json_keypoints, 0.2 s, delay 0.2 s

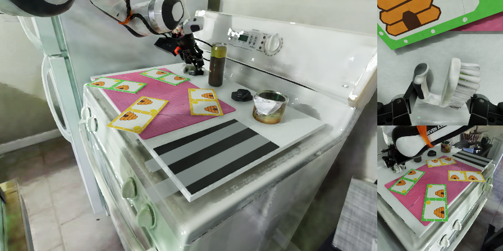R 807 295 70, 43 -3 -90, 7 100 0, 66. Camera 242 -375 348, 53 66 -54, 79 -61 4
{"arm": {"points": [755.6, 298.6, 178.5, 804.0, 252.3, 70.0, 809.7, 338.5, 70.2]}}

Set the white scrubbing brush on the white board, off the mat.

{"arm": {"points": [765.9, 296.6, 171.5, 816.0, 268.4, 63.6, 820.5, 315.2, 63.7]}}
